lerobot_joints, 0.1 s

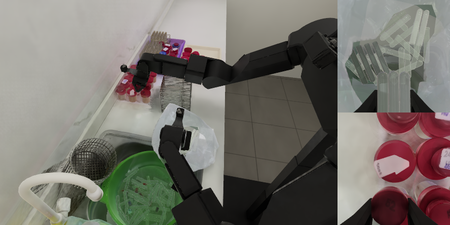R joints -53 13 11 -42 -16 4 77, 651 -294 95, 30 -1 -95, 2 -100 1, 35. L joints 45 -24 -55 90 58 -40 -73, 396 8 121, -2 -51 -86, -100 2 1, 32. Camera 338 452 749, 14 -67 -73, -98 -20 0
{"right_j1.pos": -53.3, "right_j2.pos": 13.3, "right_j3.pos": 10.8, "right_j4.pos": -42.2, "right_j5.pos": -16.2, "right_j6.pos": 3.6, "right_j7.pos": 76.9, "right_grip.pos": 35, "left_j1.pos": 45.3, "left_j2.pos": -23.8, "left_j3.pos": -55.3, "left_j4.pos": 90.3, "left_j5.pos": 58.4, "left_j6.pos": -40.4, "left_j7.pos": -72.7, "left_grip.pos": 32}

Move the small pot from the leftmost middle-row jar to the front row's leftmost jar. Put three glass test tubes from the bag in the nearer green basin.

{"right_j1.pos": -47.8, "right_j2.pos": 15.7, "right_j3.pos": 8.8, "right_j4.pos": -52.8, "right_j5.pos": -18.0, "right_j6.pos": 3.4, "right_j7.pos": 80.1, "right_grip.pos": 25, "left_j1.pos": 44.3, "left_j2.pos": -29.7, "left_j3.pos": -52.5, "left_j4.pos": 88.0, "left_j5.pos": 56.7, "left_j6.pos": -39.5, "left_j7.pos": -69.3, "left_grip.pos": 26}
